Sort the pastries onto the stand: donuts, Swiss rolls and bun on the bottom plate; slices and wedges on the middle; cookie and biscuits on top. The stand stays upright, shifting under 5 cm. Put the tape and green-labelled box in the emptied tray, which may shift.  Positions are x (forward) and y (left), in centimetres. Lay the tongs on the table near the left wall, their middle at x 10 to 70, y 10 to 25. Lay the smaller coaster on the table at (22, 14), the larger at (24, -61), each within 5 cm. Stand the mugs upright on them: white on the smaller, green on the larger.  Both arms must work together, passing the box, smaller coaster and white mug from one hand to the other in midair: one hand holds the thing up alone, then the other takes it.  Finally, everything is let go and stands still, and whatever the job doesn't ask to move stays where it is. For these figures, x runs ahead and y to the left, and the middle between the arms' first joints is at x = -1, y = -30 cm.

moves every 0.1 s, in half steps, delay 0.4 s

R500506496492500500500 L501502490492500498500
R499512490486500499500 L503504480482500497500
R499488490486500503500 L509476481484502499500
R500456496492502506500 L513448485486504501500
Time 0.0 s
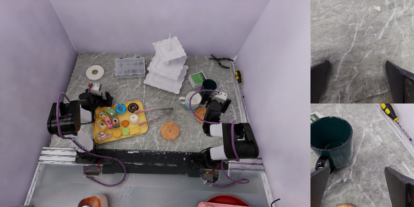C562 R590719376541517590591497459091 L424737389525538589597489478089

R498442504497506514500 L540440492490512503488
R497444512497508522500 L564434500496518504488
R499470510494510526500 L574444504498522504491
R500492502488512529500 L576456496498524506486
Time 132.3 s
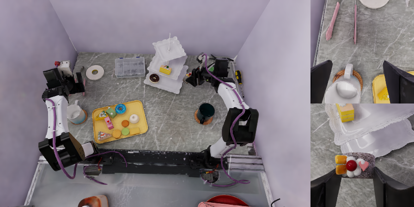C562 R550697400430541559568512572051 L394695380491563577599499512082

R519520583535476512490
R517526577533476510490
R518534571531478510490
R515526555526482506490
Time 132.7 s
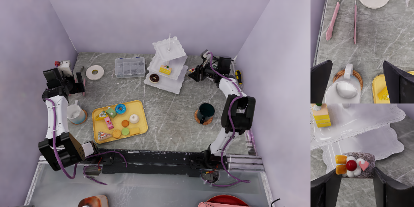C562 R556705413425531558563510577051 L394695380491563577599499512082

R507532554520486507490
R501536554516490505490
R499524552516492503490
R481520547510496503490
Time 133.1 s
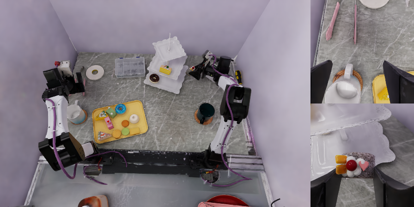C562 R559714422418522553555507583051 L394695380491563577599499512082

R462510542506498502490
R447498547508498502490
R433500550508498502490
R436512544
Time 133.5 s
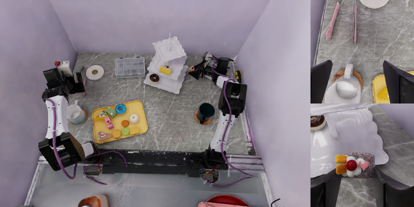C562 R559721428416518551552504585051 L394695380491563577599499512082

R450524539
R472530534
R484528533504506500490
R490522531504506500490
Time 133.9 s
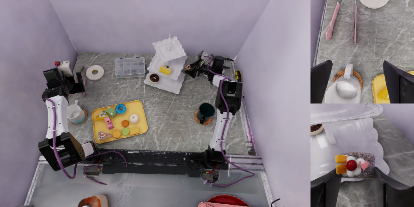C562 R551722432414516548549502587051 L394695380491563577599499512082

R490518529504504500490
R487514525
R485514523
R483516521
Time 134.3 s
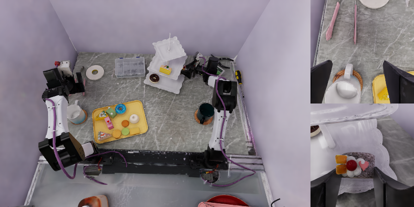C562 R548727434414516548549503587051 L394695380491563577599499512082

R485516521
R485516521
R489514519
R491512519
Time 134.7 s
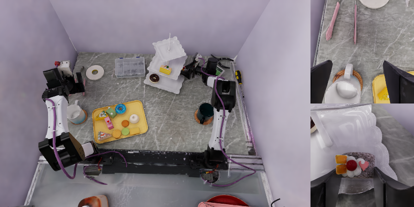C562 R547729435414516548549502587051 L394695380491563577599499512082

R491510517
R493510516498506500490
R493510516498506500519
R493510516498506500519
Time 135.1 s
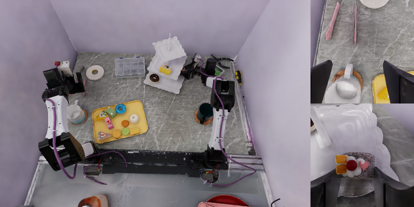C562 R546730435413515548548501587051 L394695380491563577599499512082

R493510514498504500516
R494504508
R498496506
R502492504
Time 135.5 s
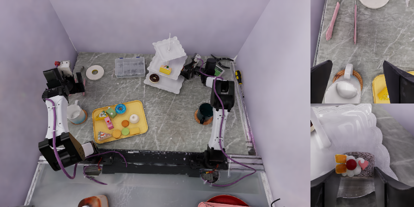C562 R546731436414515549550502587068 L394695380491563577599499512082

R502492502
R502494500
R502496500
hold
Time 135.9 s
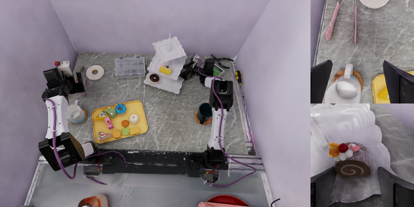C562 R545732437415516550551503586069 L394695380491563577599499512082

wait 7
R502494496
R504488494498500500500
R507474490
R513462485498498500500
R523446479
R528432470502494500500
R550430459504494498500
R567444448502494498500
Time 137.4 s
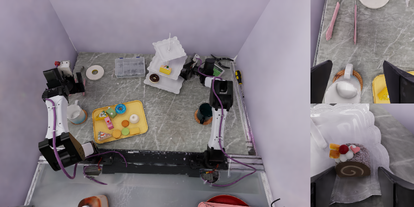C562 R545732437415516550551503586069 L394695380491563577599499512082

R568466432494494498500
R561480420488494499500
R529468408482488499500
R498446402482482499500
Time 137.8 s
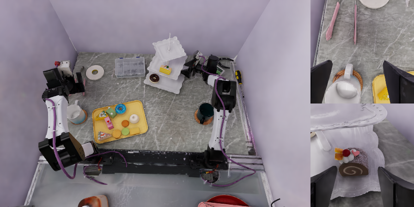C562 R550722435414515549549500587069 L394695380491563577599499512082

R468416396482478497500
R449402387480478495500
R437406375474478494500
R426412370469478492500
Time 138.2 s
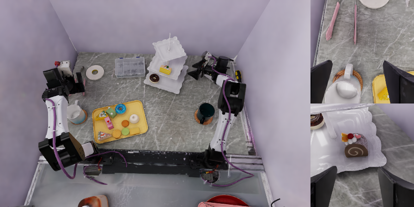C562 R560718427414519548549503587069 L394695380491563577599499512082

R424420368467480488500
R430428368467484484500
R431446384475484483500
R428460400483484483500
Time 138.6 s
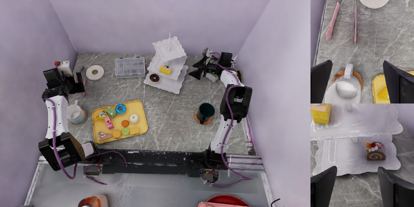C562 R553702414411525538541507591069 L394695380491563577599499512082

R440478425487486487500
R435496442491486488500
R429506452495486490500
R419508457500484492500
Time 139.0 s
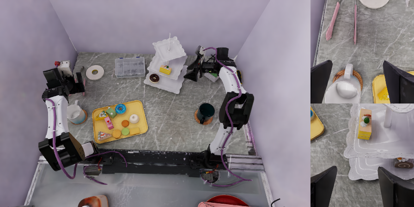C562 R542691400410533528533513593069 L394695380491563577599499512082

R413510451502484494500
R415518449500484496500
R419524449500486496500
R440518461498490496500
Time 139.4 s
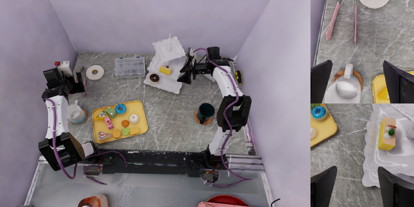C562 R530691394409538519526512596069 L394695380491563577599499512082

R441518457500492496495
R439516453500490496495
R429522444500488496500
R441516451498490496500
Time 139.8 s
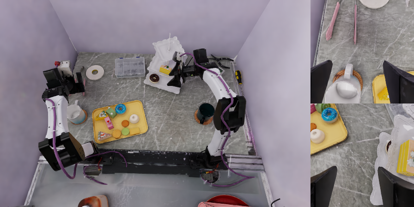C562 R516693388409539511516510598069 L394695380491563577599499512082

R443516447498490498500
R445516445500492498500
R436518438500490498500
R447514445500490498500
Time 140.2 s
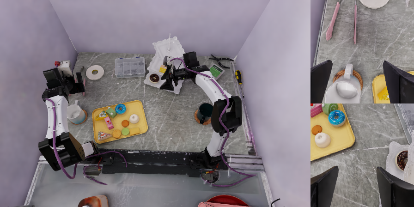C562 R505695383408540505509508599064 L394695380491563577599499512082

R449512445500490498500
R453514443500492500500
R444520431500490498500
R452516437500490498500
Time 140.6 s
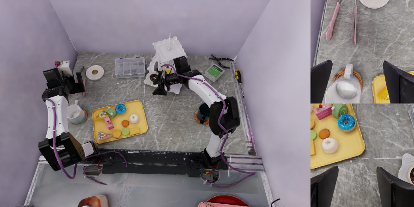C562 R495697376408540499502507600064 L394695380491563577599499512082

R454510437502490500500
R458510436502492500500
R454516425500490500500
R460512434500492500500
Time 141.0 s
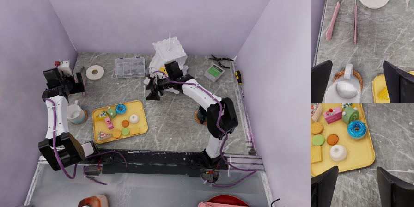C562 R486699368409540493495506600064 L394695380491563577599499512082

R458514434500490498500
R458516438500490498500
R452520431500488496500
R463522442500490496500
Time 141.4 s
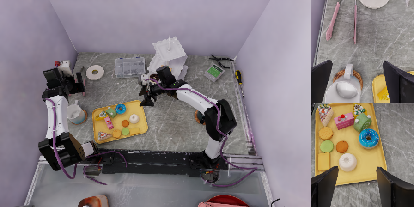C562 R478701359409540487488505599064 L394695380491563577599499512082

R459534448498490492500
R451542457497492490500
R437552454497488488500
R448542463497490490500
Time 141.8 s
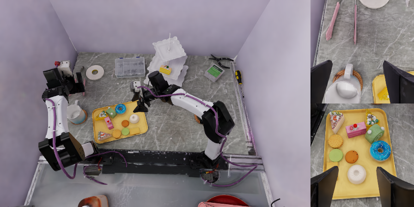C562 R470701350410539481480502598064 L394695380491563577599499512082

R444538469500492492500
R444534473502492492500
R428538468503490490500
R442540469501492490500
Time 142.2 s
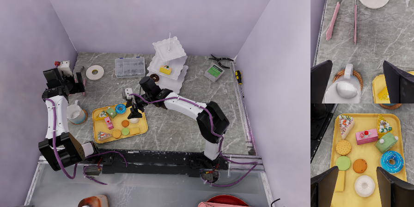C562 R462706343413542474473504596064 L394695380491563577599499512082

R448550465501492486500
R452556467501494482500
R440558467503494482500
R454554467503494484500
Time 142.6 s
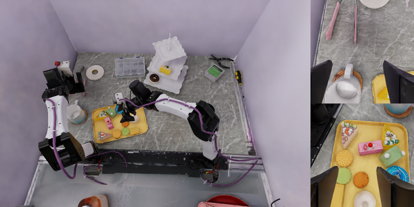C562 R451708339415543470467501595064 L394695380491563577599499512082

R464556464503494484500
R472550472503496486500
R469542478505496488500
R471542478505496488500
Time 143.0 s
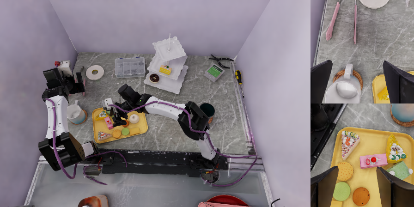C562 R441713334418547467464502593064 L394695380491563577599499512082

R479540477503496488500
R487538481503496490500
R493534484501496490500
R493530486502496492500
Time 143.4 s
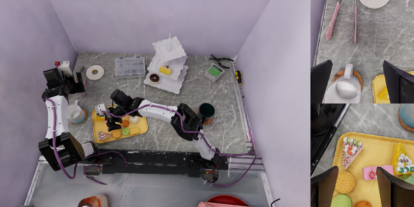C562 R436717331420550466462501592064 L394695380491563577599499512082

R491528484502496492500
R491530480502496492500
R491530479502496492500
R495530482502496492500
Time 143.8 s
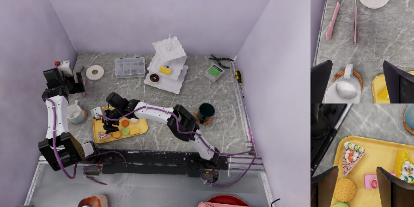C562 R433719329422552465460501592064 L394695380491563577599499512082

R499526488502498494500
R504524492502498494500
R504522494502498494500
R504522494502498494500
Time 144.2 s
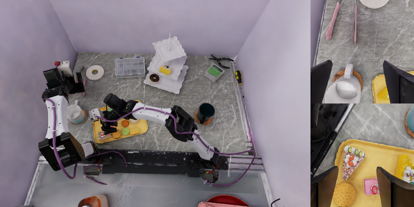C562 R431720327422552464459501591064 L394695380491563577599499512082

R504522494502498494500
R504520494500498494500
R504516494
R502508496
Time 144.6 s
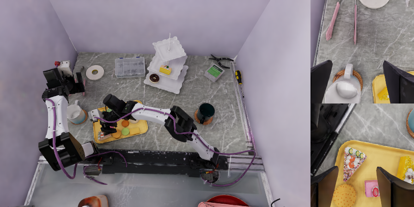C562 R431721327423553464459501591064 L394695380491563577599499512082

hold
R500496500
R498496502
hold
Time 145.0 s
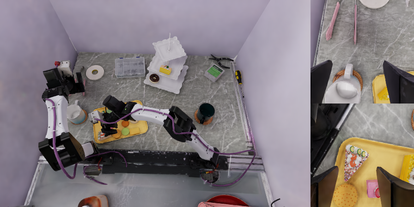C562 R432724326425555464458502591064 L394695380491563577599499512082

hold
hold
hold
hold
R498504500
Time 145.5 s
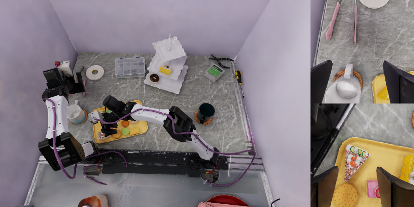C562 R431723326424555464458502591064 L394695380491563577599499512082

R496508500502500502500
R488520497
R480530493
R475538489
R473536490
R475522491
R478506497500502506500
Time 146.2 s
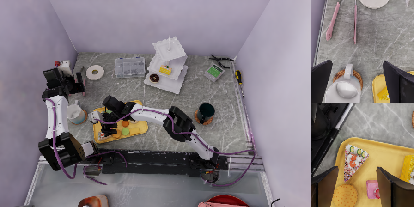C562 R431725326425555464458502591064 L394695380491563577599499512082

R478498501500502506500
R480498501500504506500
R482504499
R486506497
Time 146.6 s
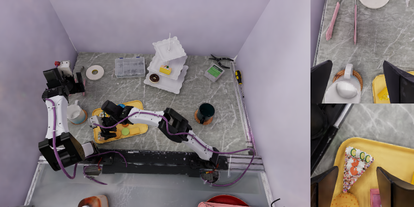C562 R429732324426556463456503590064 L394695380491563577599499512082

R488510497
R490512497
R492506498
R494502498
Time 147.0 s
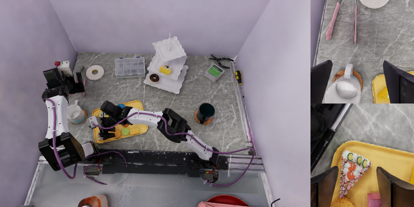C562 R427733324425555463457501590064 L394695380491563577599499512082

R494498498
R496498498
R496500498
R496500498
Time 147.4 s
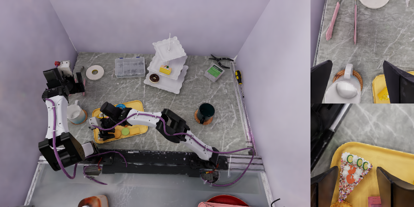C562 R426734324425555464457501590064 L394695380491563577599499512082

hold
hold
R502504498
R504506500
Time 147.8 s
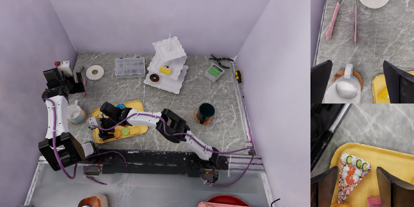C562 R426734324424555464457501590064 L394695380491563577599499512082

R506506500
R506508498
R506506498
R504504500
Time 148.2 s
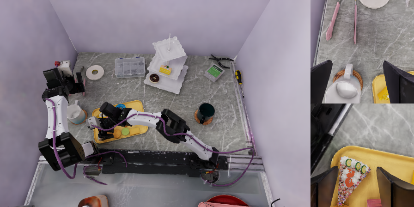C562 R425733324424554464458500591064 L394695380491563577599499512082

hold
hold
hold
R500498500500498500463
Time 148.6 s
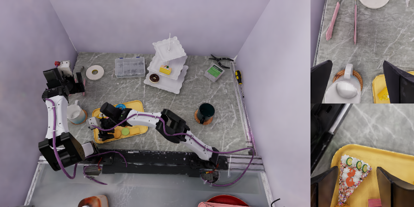C562 R426734323424554464458501591064 L394695380491563577599499512082

R500498500500498500463
R500498500500498500475
R500498500500498500484
R500498500500498498485
R500498500500498500485
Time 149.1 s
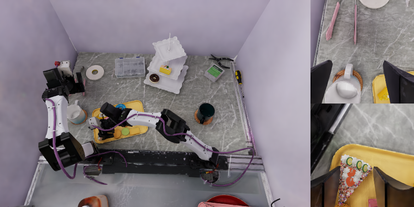C562 R426734323424554464458501591044 L394695380491563577599499512082

R510490501500498498490
R518482503498496496490
R531458510
R543434516498498498490
R543424518500500500490
